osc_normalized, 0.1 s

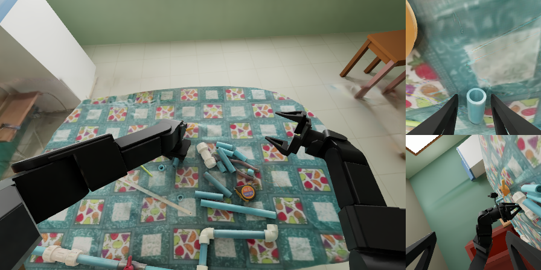R 532 -193 165, 47 88 -7, -49 19 -85, 88. L 490 138 15, -17 4 -98, -26 -96 0, 41. Base. Camera 219 21 654, 50 2 -86, 0 -100 -3

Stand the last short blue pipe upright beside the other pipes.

[0.000, 0.000, 0.000, 0.000, 0.000, 0.000, -0.77, 0.000, 0.000, 0.000, 0.000, -0.003, -0.002, 0.26, 0.000, 0.000, 0.000]
